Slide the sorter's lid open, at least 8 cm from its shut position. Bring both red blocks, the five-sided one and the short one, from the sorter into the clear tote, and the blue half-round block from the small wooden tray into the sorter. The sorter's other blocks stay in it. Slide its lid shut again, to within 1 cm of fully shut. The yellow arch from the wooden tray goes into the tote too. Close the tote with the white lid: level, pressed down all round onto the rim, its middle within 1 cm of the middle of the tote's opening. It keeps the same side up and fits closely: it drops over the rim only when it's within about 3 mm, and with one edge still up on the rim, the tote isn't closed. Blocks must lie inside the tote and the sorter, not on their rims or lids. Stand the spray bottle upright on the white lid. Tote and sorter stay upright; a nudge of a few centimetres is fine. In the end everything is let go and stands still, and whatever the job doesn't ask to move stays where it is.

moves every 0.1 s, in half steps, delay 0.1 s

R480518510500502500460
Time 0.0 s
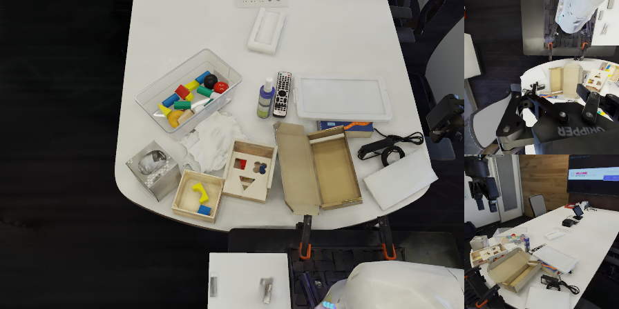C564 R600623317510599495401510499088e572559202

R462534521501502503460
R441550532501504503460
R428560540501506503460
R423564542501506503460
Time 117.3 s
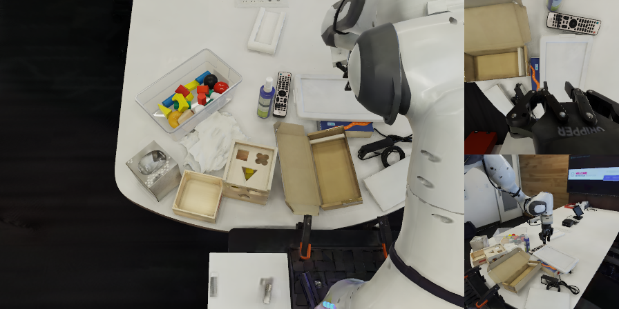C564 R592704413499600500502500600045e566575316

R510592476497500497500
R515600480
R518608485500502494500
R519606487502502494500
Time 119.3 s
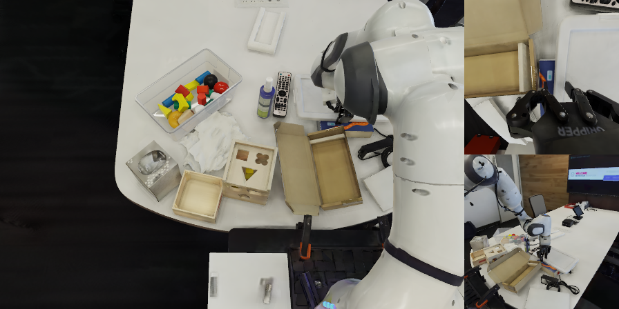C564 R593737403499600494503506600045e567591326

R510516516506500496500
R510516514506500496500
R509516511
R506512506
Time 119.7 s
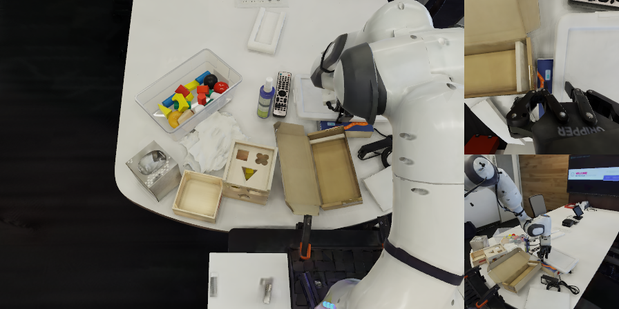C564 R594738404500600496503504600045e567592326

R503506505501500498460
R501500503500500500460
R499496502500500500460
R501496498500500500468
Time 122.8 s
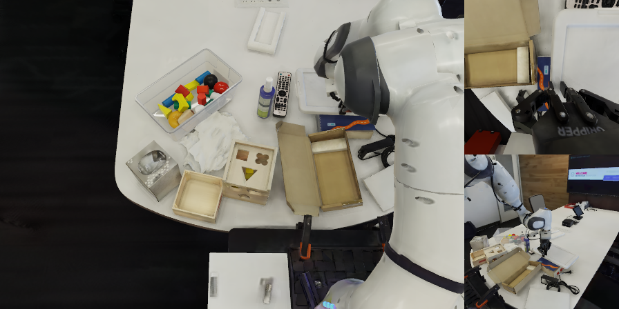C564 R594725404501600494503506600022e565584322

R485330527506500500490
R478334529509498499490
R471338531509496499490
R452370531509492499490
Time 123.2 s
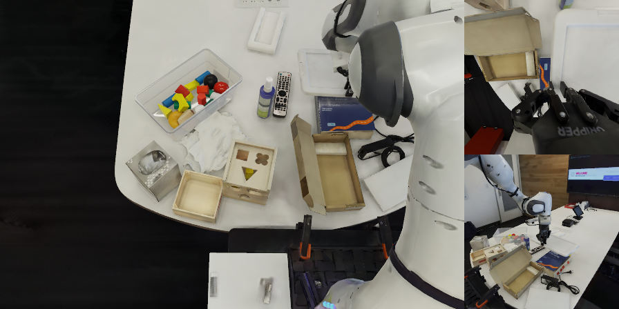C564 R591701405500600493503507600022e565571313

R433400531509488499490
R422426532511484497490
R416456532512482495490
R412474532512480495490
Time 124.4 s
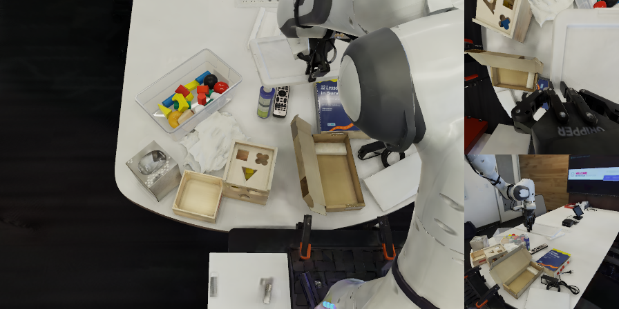C564 R558687404501600494479506598023e557563303

R409484555518478502490
R425484556518482502490
R421484556518482502490
R418486560519480500490
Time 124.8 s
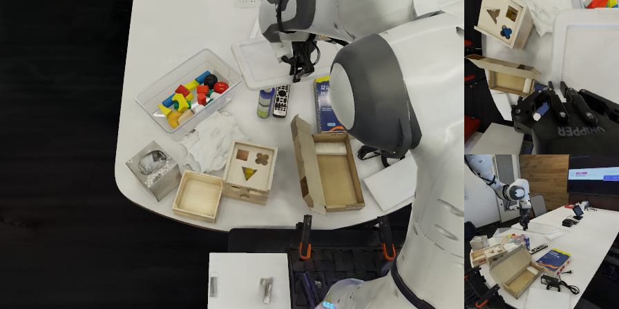C564 R546687404501600496471504596023e554563302

R404486562519476500490
R421488561516480501490
R417492561516480501490
R414494565516480501490
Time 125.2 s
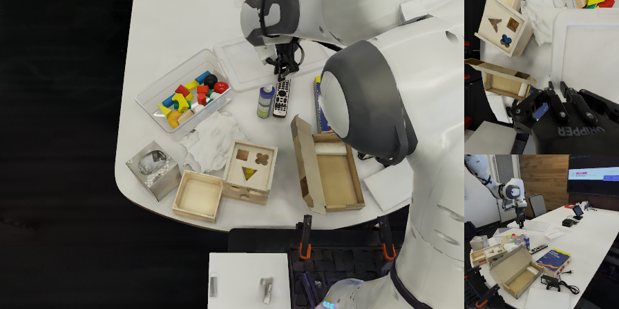C564 R535686404501600497463503593023e551563301

R403496565518476502490
R418498564516480501490
R412498564516478501490
R408498565516478501490
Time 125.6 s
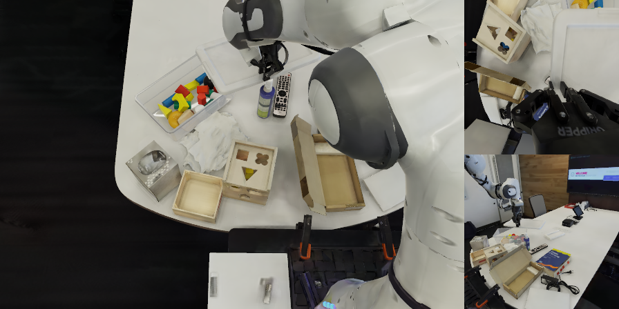C564 R524685404501600499456501590023e548564301

R397498565518474504490
R414498565516480503490
R410500563516478503490
R404502562516478503490
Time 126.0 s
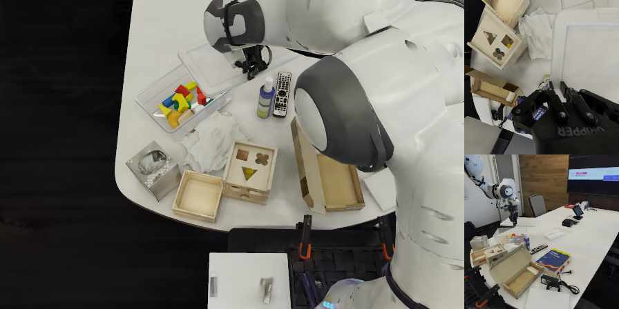C564 R513686405501600501449500586023e545567302

R392504562516474503490
R409502559516480503490
R411518555514480502490
R411530553513480504490e476554536
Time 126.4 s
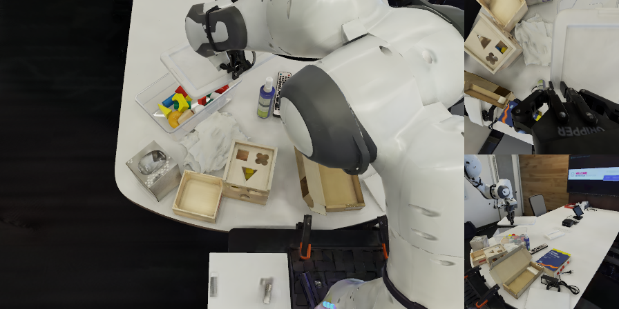C564 R502687406501600503441498581023e541570303

R404542551513480504490e473562539
R420534552513484506490
R428548553515488507490
R435560551515490507490
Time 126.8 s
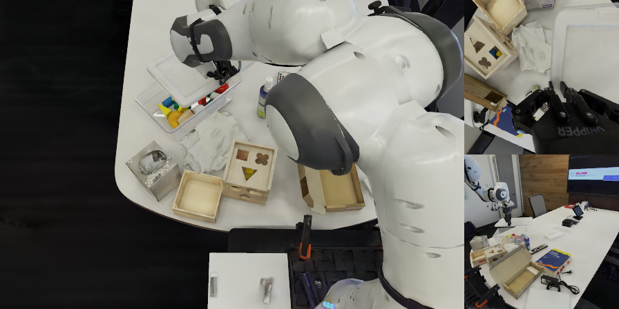C564 R493693405501600503435499576023e537575305

R436572549515490507490
R443558547515492507490
R445556547515494507490
R447548546514494509490
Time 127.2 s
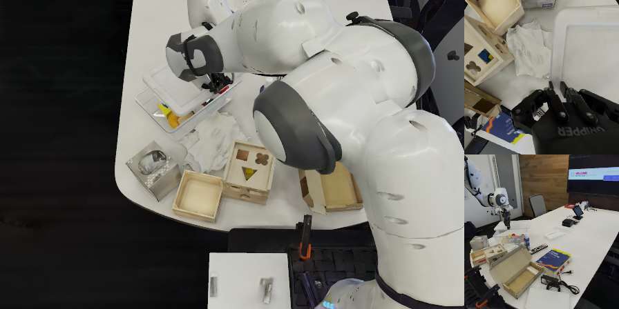C564 R489702404501600503433498574023e535580307

R448544544512496508490
R450540543512496508490
R452534545512496508490
R456524547514498509490
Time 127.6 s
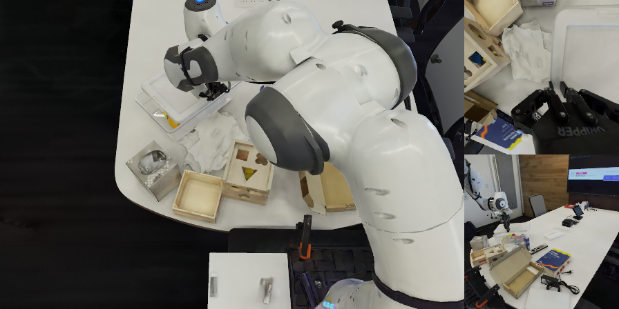C564 R486709403502600503432499573023e532584309

R457518547514498509490
R458516545514498509490
R459514543512498508490
R459516543512498508490
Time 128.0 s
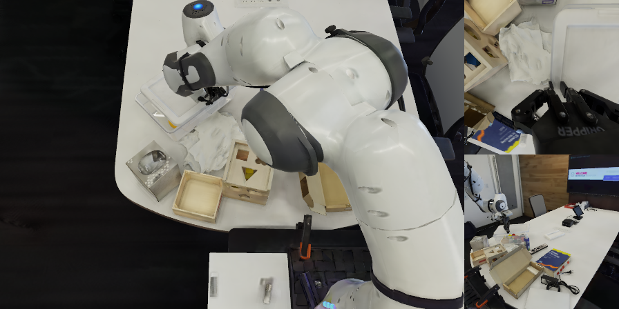C564 R485713403502600504431498572023e531586310

R459518543512498508490
R459516543511500510490
R461510544513500511490
R462504545513500511490
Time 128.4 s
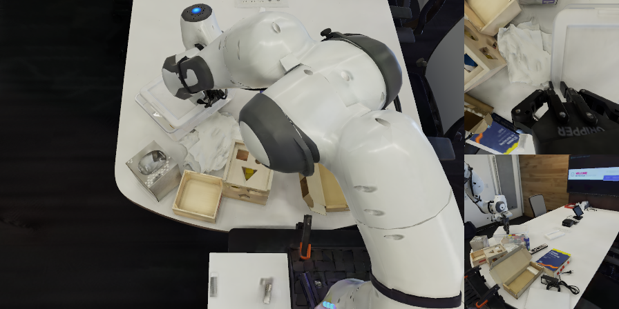C564 R484715403502600504431499572023e531588310

R464500545511500510490
R465500543511500510490
R465500543511500510490
R471500537510500507490
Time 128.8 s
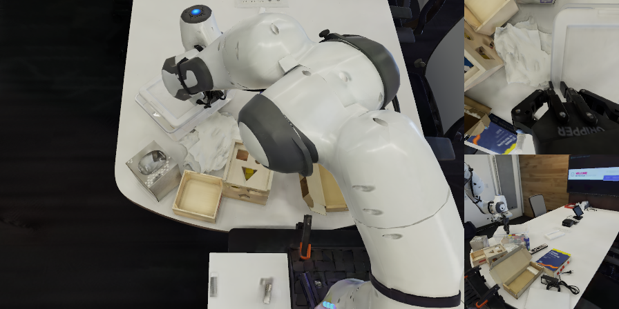C564 R482715405501600506430496572023e530589311

R481502527506500506490
R490500518
R497498510
hold
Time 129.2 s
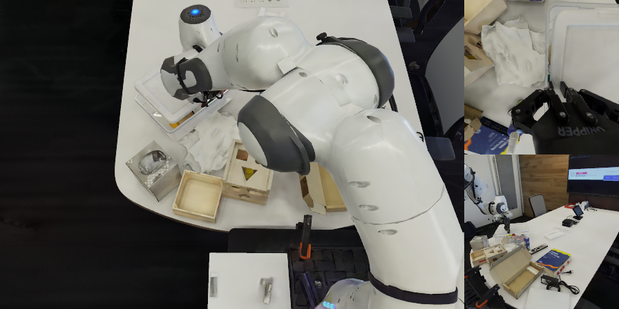C564 R479716409497600509431491572023e530591312

R501496498
R502498494
R502498494
R504498495
R504498495
R504498495
R504498495
R504498495
R504498495
R498498474
R494498454
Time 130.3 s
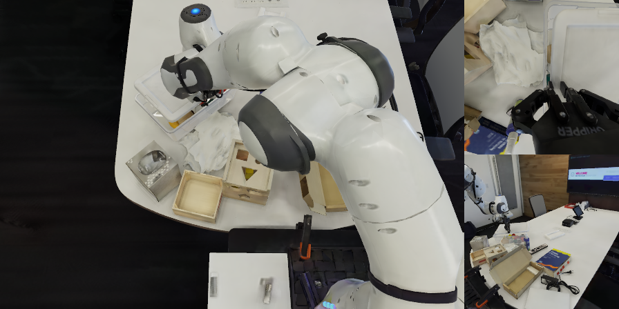C564 R479716409497600509431491572023e530592312

R493496456
R491494449
R493492451
R498490460
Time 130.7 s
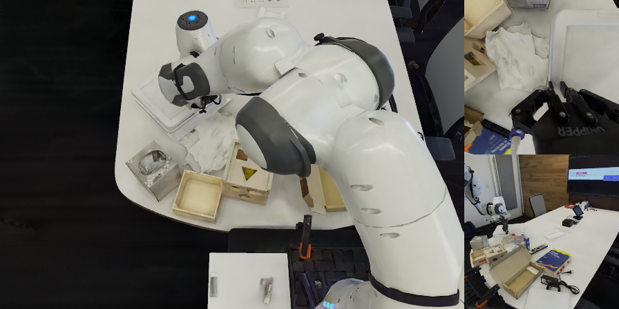C564 R477717403497600509430492571023e529589310

R501496471
R505502485
R506508494
R504512499
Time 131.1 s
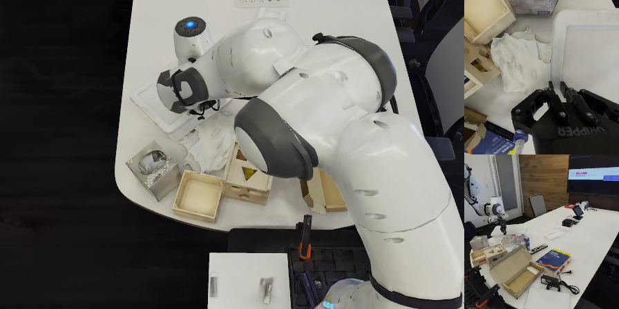C564 R477718399497600508430492571023e529587309

R501514503
R501518504
R498516506
R498520508
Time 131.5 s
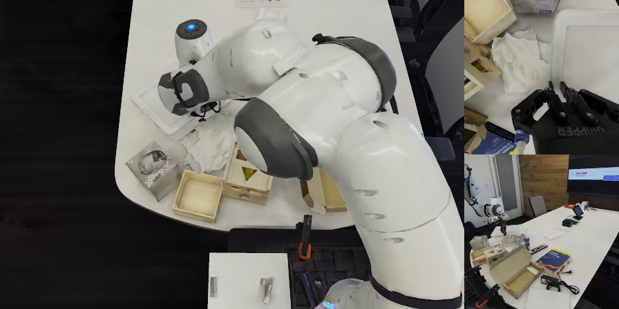C564 R478719399498600508430493571023e529588309

R498522508
R497520510
R495514509
R494510511
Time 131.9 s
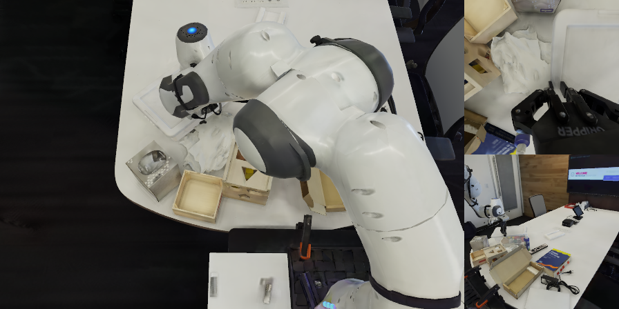C564 R478721398498600508430493571023e529589309

R494506511
R494506511
R494506511
R495506509
R495506509
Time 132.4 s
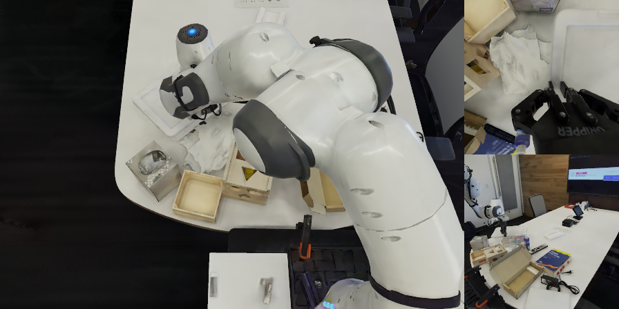C564 R478721399498600509430492571023e528589309

R496504507
R496502505
hold
hold
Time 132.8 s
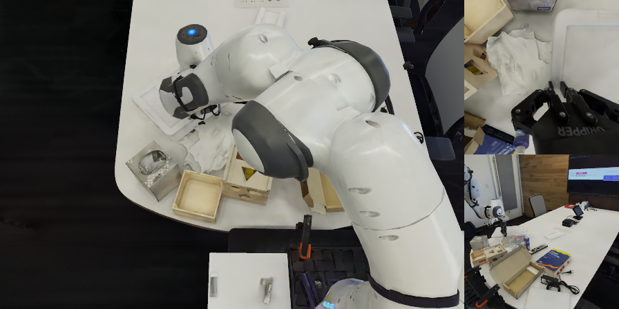C564 R477722400497600509431491571023e528590309

hold
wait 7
R501498504
R501498511
R501498515
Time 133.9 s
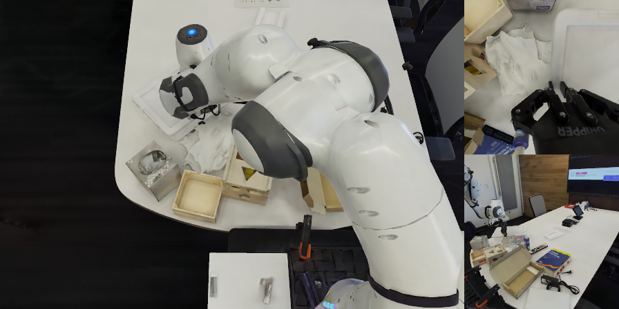C564 R477722400497599510431491571023e528590310

R502500520
R502504513
R500506513497498497490
R501508511495498496490
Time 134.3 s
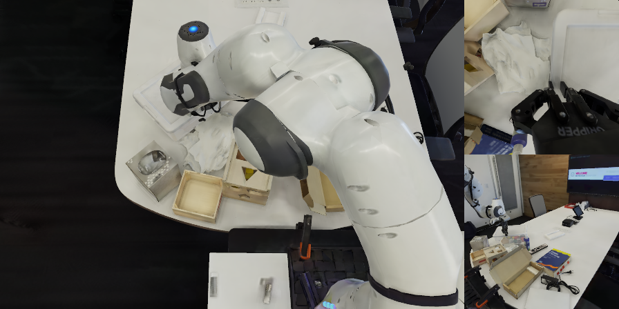C564 R478721403497599511431490572023e529591310

R499510510489498494490
R501514509485498495490
R502514507485498495490
R500514506485498495490
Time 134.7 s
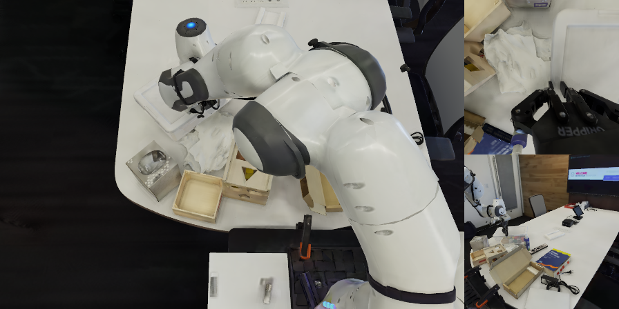C564 R478722403499600506431495573023e529593312

R500512506489496496490
R500510506492496498490
R501508504
R501506504
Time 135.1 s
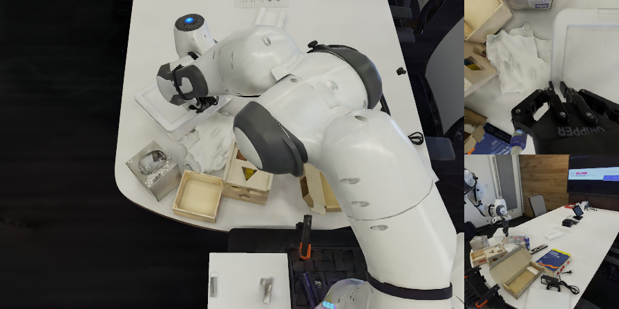C564 R478723403500600502431499573022e529596313

R501504503
R502504501
R502504501
R502504501
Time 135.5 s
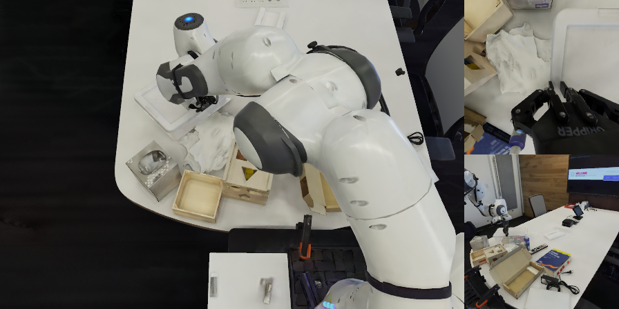C564 R477723404500600501431499572023e529597314

R503506499
R503504499
R501504498
R501504498
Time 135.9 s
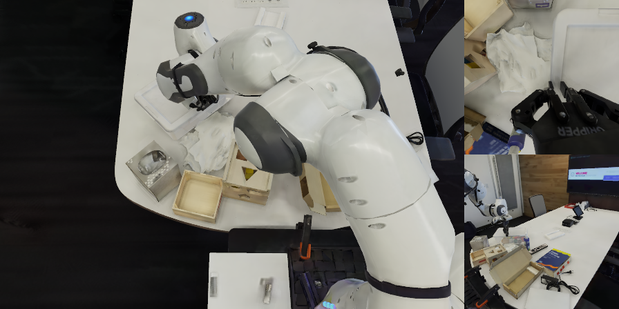C564 R478723404500600501430500572023e529598314

R501502498
hold
hold
hold
R501500498500500500516
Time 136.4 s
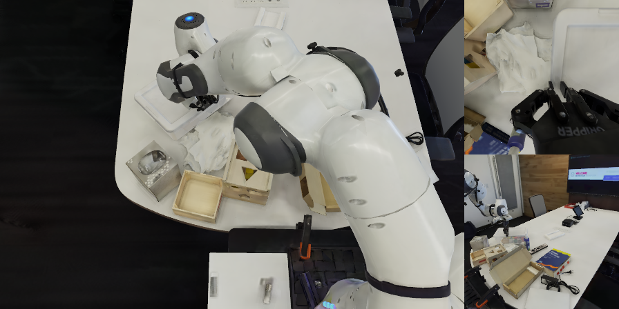C564 R478724404500600500430500572023e529598314

R501500498500500500516
R501500498500500500516
R501500498500502500509
hold
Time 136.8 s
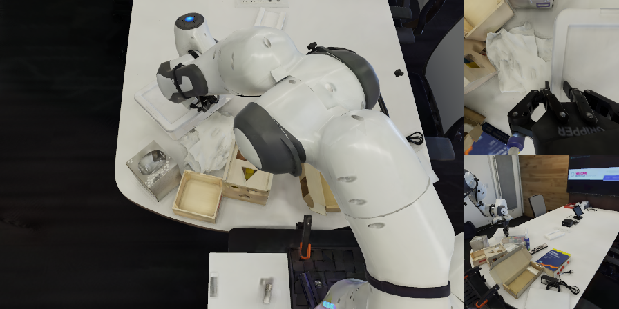C564 R478724404500600500430500571038e529598314

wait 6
R501470498
R501444498
R515406501504492499500
R530374497507484498500
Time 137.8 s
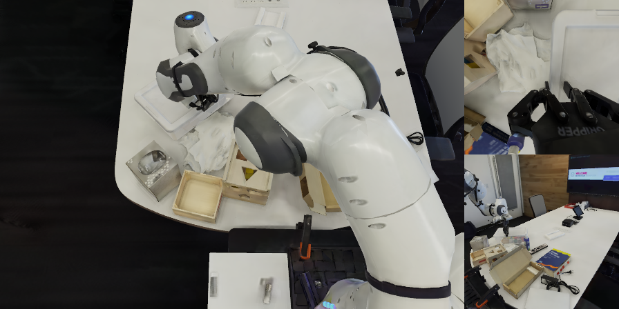C564 R477722404499600501430499572039e529596313

R559384494511468497540
R582406487514456494540
R596440483519450494539
R600466484521446494530
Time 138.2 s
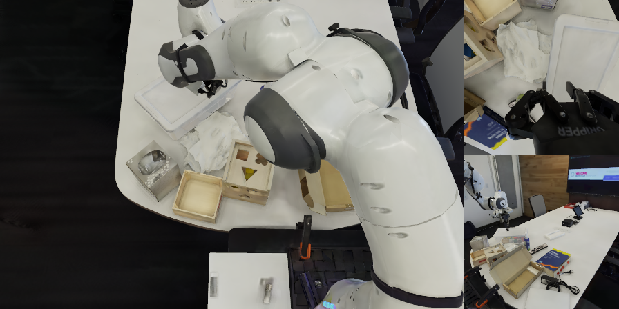C564 R484706407499600507420495560059e534584310

R598480483523444495522
R594482482522442497513
R590480483524442497500
R586476482523442499500
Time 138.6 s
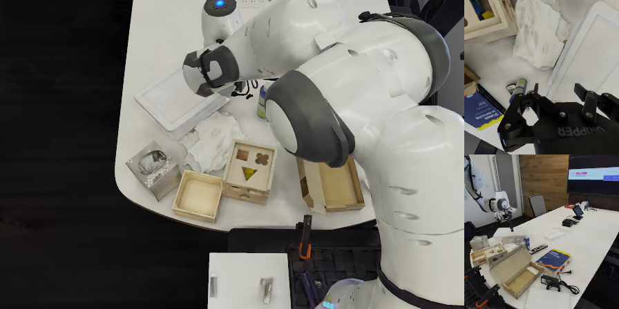C564 R496705408499599516409492540081e539577308

R581474482523440499500
R578472481521440499500
R577472483523440499500
R574472484524440497500
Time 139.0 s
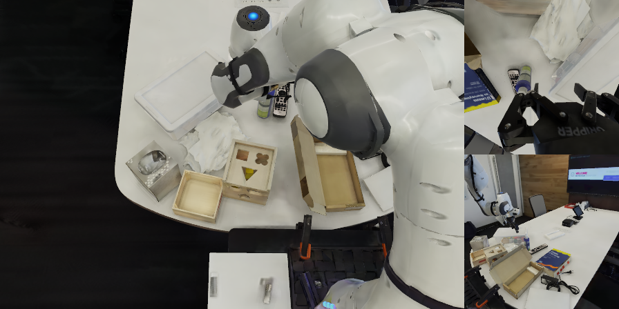C564 R509705408494597525402490515081e548572308

R574472484524440497500
R572472485524440497500
R569470487523440499500
R569470487525440500500
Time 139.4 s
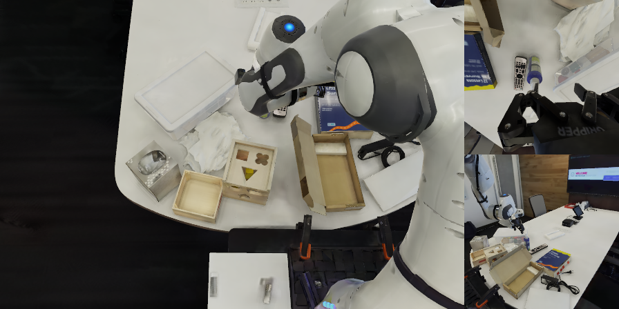C564 R523703408487594532402492484081e562568310

R566470490525444500500
R558472489523448499500
R543474491521456499500
R520476492517468499500
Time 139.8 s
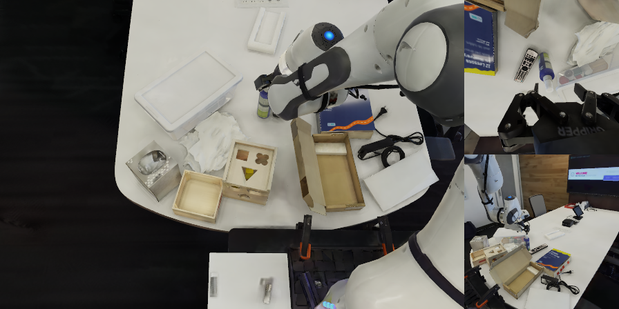C564 R534702408480591536407494463081e575568311

R508480494515472501500
R500482494513474500500
R503484497515474501500
R506486500515476501500
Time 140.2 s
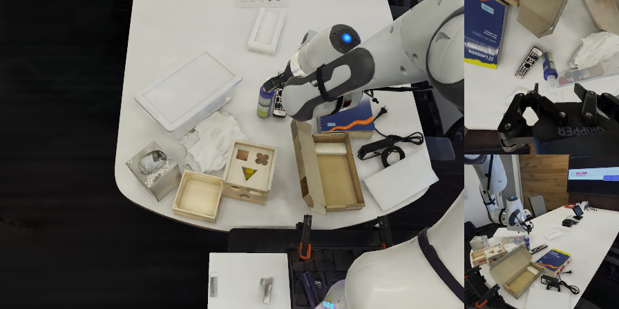C564 R538700407476590537412496453081e583567310

R508488501512478502500
R506490502512480502500
R506488502512480502500
R502488501512482502500
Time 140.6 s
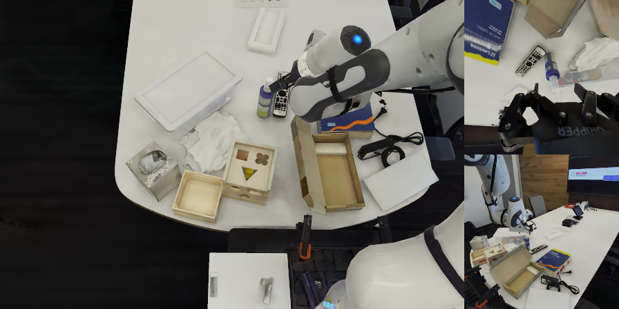C564 R541700407474589538415498447081e589568310

R494488500510486501500
R489488501510488501500
R485488499510490501500
R483488501510490503500
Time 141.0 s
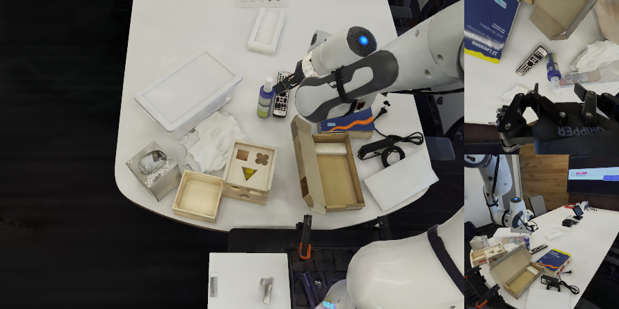C564 R543700407473588538417499444081e592569310

R485488499508492502500
R490490499506494502500
R496494501
hold
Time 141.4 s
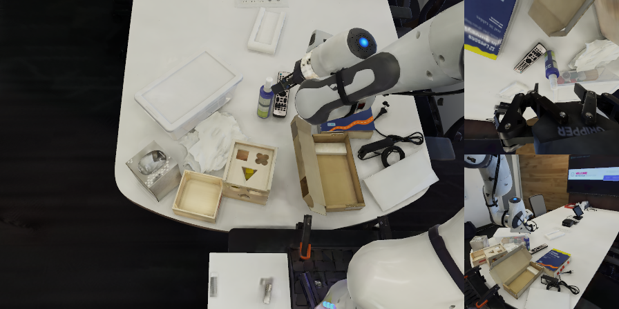C564 R541699407471587540419500441081e593569310

hold
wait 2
R493526508
R484550518
R474574527
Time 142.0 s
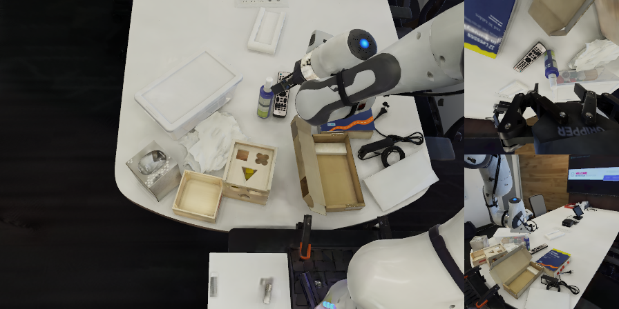C564 R541699407470587540419500441081e592570310

R468590540
R466594546
R469588551
R475574551
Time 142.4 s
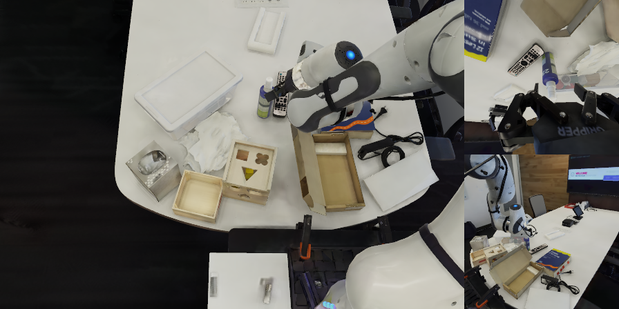C564 R536711409469587539420499439081e589577317

R482560549
R488548544
R492538537
R493530534
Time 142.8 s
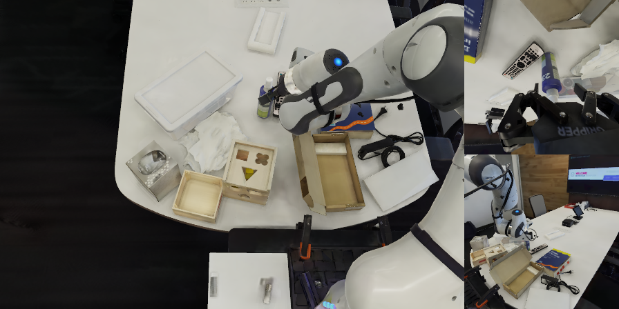C564 R533719413469587539421499439081e586586323

R495526530
R495522528
R496522526
R496522526
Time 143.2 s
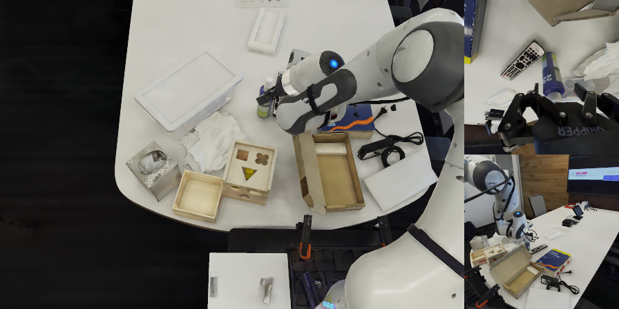C564 R532723415469587539421499439081e585590325

R496522524
R498516520
R500512519
R501508517
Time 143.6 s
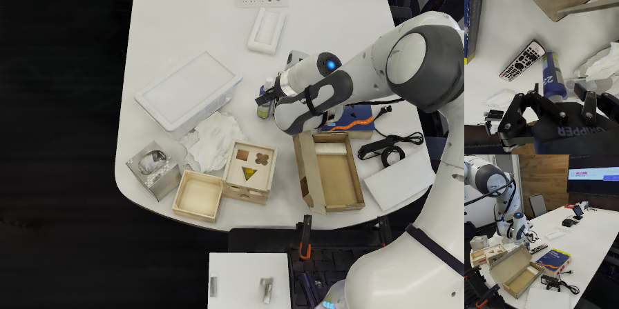C564 R531725416469587539421499439081e585591326

R503504516
R501504515
R502504513
R501504511501504498460
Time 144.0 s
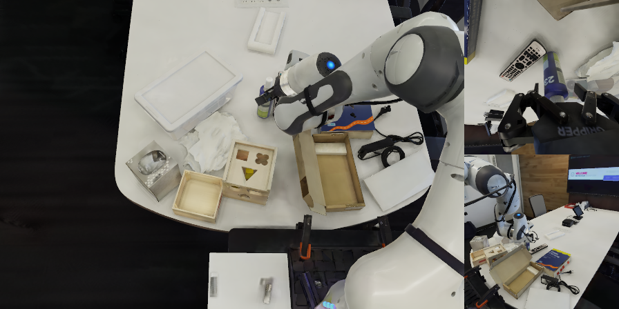C564 R531725417469587540421499439081e584592326

R499502508500504500460
R499502504500502500460
R501502503500502500460
R503502499500500500460
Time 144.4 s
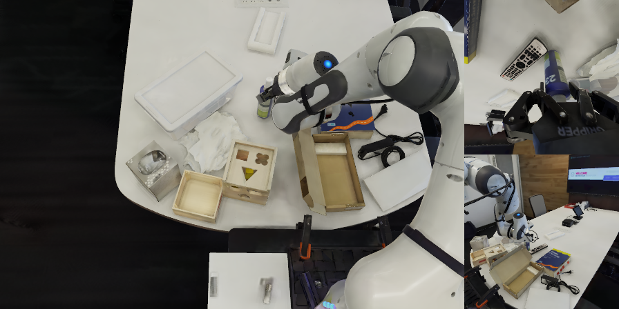C564 R531726418470587540420500440055e582592326

R503500499500500500460
R503500499500500500460
R503500499500500500460
R503500499500500500460
